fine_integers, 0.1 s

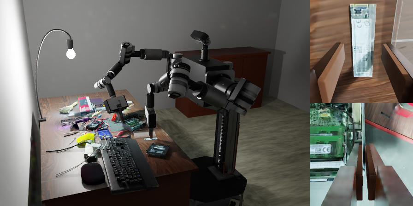R 527 -76 44, -20 54 -82, 93 36 0, 3. L 412 140 28, 0 -1 -100, -19 -98 1, 33. Camera 947 1676 824, -32 -88 -34, -94 34 0
52678,-7569,4366,-14679,-21479,-4671,282,41241,14002,2756,31216,-2970,-39,3321

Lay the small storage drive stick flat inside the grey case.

52677,-7580,4366,-14680,-21474,-4667,0,41244,13994,2435,31219,-2950,-47,3324
